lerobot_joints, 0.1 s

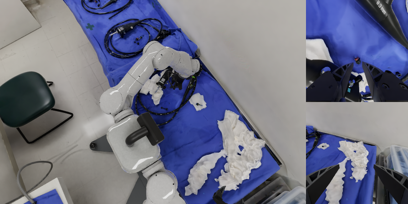R joints 12 57 -6 -128 55 31 47, 262 -425 268, 78 28 -56, 36 -93 4, 89. L joints 158 75 -101 -77 -139 53 -9, 402 273 38, -26 10 -96, -34 -94 -1, 33. Camera 0 -128 1301, 16 27 -95, 86 -51 0
{"right_j1.pos": 12.0, "right_j2.pos": 56.7, "right_j3.pos": -5.9, "right_j4.pos": -128.0, "right_j5.pos": 54.8, "right_j6.pos": 30.6, "right_j7.pos": 47.3, "right_grip.pos": 99, "left_j1.pos": 157.9, "left_j2.pos": 74.9, "left_j3.pos": -101.2, "left_j4.pos": -76.5, "left_j5.pos": -139.2, "left_j6.pos": 53.2, "left_j7.pos": -9.0, "left_grip.pos": 37}

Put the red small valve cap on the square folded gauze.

{"right_j1.pos": 12.0, "right_j2.pos": 56.7, "right_j3.pos": -5.9, "right_j4.pos": -128.0, "right_j5.pos": 54.8, "right_j6.pos": 30.6, "right_j7.pos": 47.3, "right_grip.pos": 99, "left_j1.pos": 158.9, "left_j2.pos": 78.5, "left_j3.pos": -96.4, "left_j4.pos": -76.6, "left_j5.pos": -141.0, "left_j6.pos": 49.6, "left_j7.pos": -12.4, "left_grip.pos": 38}
